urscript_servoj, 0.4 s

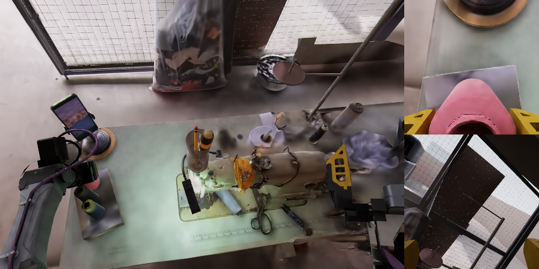R joints -25 48 88 -20 -19 -30, 210 -271 595, 94 -9 33, -27 -78 57, 76. L joints 10 104 83 -43 0 0, 430 305 122, 42 7 -90, 18 -98 0, 50. Camera 106 -7 852, 50 -11 -86, -13 -99 5
servoj([-0.4387, 0.8318, 1.5344, -0.3459, -0.3234, -0.5260]) # right
rq_move(48) # right
servoj([0.1717, 1.8169, 1.4418, -0.7551, -0.0031, -0.0072]) # left
rq_move(119) # left

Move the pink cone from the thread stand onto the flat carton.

rq_move(47) # right
servoj([0.1717, 1.8168, 1.4413, -0.7529, -0.0031, -0.0021]) # left
rq_move(148) # left
